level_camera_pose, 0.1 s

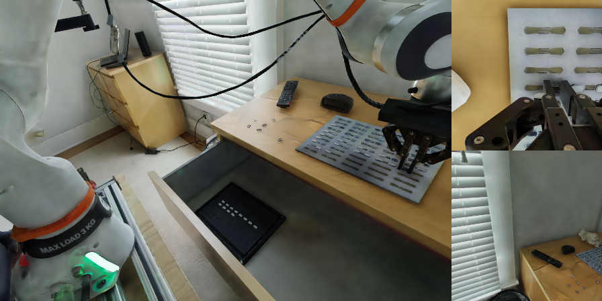R 347 388 369, 0 100 0, -65 0 76, 14. Camera 407, -10 60 79, 99 16 0
R587597342500600500435500576014

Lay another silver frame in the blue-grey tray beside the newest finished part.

R587597342499600500435500576027
